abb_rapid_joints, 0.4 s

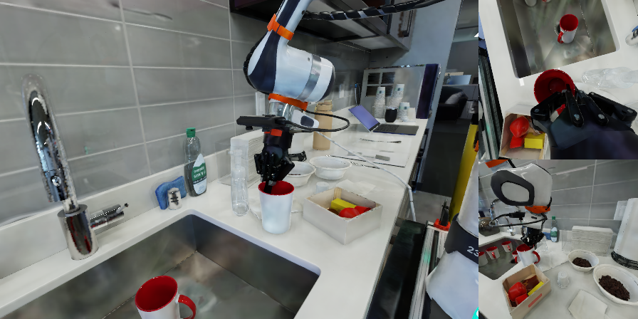R joints -8 -1 1 -151 37 143 66, 413 8 92, 2 37 -93, 97 -23 -7, 10. Camera 92 452 354, 65 -70 -31, -74 -67 -4
MoveAbsJ [-7.5,-1.2,0.9,-151.2,37.1,142.8,66.2], vmax, fine, tool0;
g_MoveTo 10.1;

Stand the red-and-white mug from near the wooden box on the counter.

MoveAbsJ [-7.8,-1.8,0.8,-151.2,35.5,141.9,67.6], vmax, fine, tool0;
g_MoveTo 22.4;
